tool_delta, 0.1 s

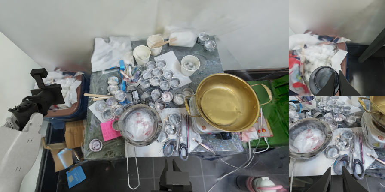R 49 483 -3, 1 54 84, 100 0 -2, 16. L -374 599 288, -6 65 75, 100 0 8, 5. Camera 600, -4 93 38, 100 4 0

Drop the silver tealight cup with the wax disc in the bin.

R502502500500500500501 L473468548505492495495
